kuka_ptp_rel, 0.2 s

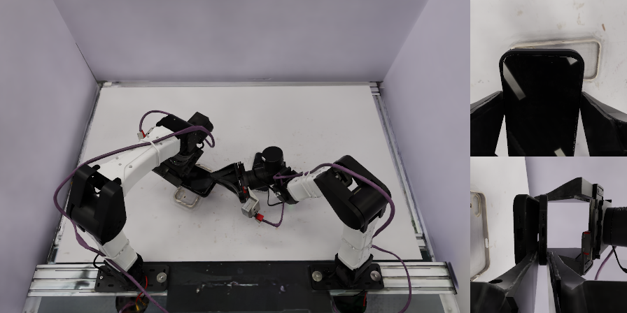R joints 38 107 41 51 -63 -98, 255 66 144, -21 97 -11, 6 13 99, 8. L joints -32 98 81 -72 -24 -93, 287 167 130, 22 35 -91, 87 -50 2, 75. Camera -165 3 966, 52 1 -86, -1 -100 -1

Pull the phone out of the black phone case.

R: PTP_REL {A1 -0.10, A2 -0.11, A3 0.02, A4 -0.41, A5 -0.18, A6 -0.10}
R: GRIP(0.0)
L: PTP_REL {A1 0.05, A2 0.05, A3 -0.07, A4 0.21, A5 0.03, A6 0.06}
L: GRIP(35.2)
